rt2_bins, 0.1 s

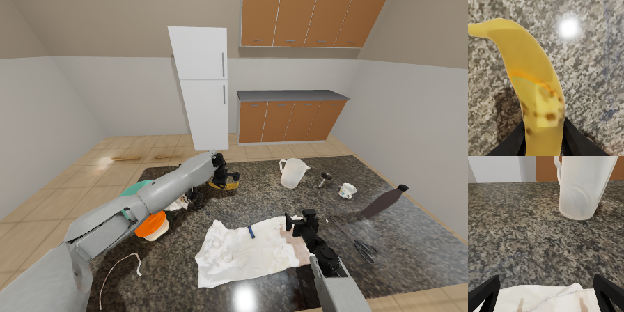R 449 -259 119, 93 -1 -37, -1 -100 1, 90. L 629 100 123, 0 -14 -99, -98 21 -3, 31. Base. Camera 154 59 743, 77 -3 -64, -3 -100 1

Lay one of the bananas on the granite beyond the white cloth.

0 128 128 128 128 128 128 2 134 119 126 127 128 129 176 128 128 128
